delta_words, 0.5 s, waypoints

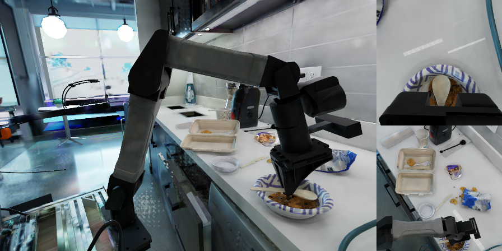R 208 245 373, 32 95 -2, -3 -1 -100, 9. Camera 283, -1 23 97, 100 4 0

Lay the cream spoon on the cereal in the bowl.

R left 7 near 4 tipaway 1 tipleft 1 open 19
